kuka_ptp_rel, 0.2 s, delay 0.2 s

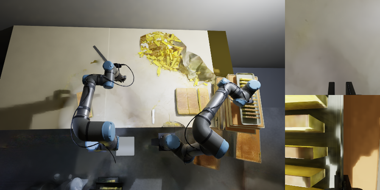R joints -131 -103 -82 -73 77 141, 347 -883 319, -2 -28 -96, 8 96 -28, 5. L joints -91 -99 -101 -71 75 -1, 530 99 204, 1 -28 -96, -1 -96 28, 17. Camera -4 1 1566, 28 -6 -96, -2 -100 6

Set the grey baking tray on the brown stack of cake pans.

R: PTP_REL {A1 -0.11, A2 -0.19, A3 0.06, A4 0.18, A5 0.00, A6 -0.14}
R: GRIP(0.3)
L: GRIP(16.6)
